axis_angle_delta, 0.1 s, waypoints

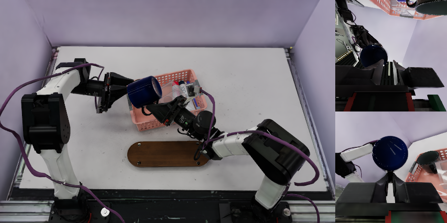R 299 59 215, 60 78 19, 62 -31 -72, 12. L 380 138 218, 0 -96 -26, 99 3 -12, 28. Camera -167 0 952, 52 1 -86, 0 -100 -1

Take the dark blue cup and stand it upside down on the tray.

right position: -0.9 -2.7 0.8; rotation: -0.93 0.05 -0.37 5.5; gripper: 0.0
left position: -0.9 1.2 -2.3; rotation: 0.35 -0.66 -0.67 7.0; gripper: 2.8
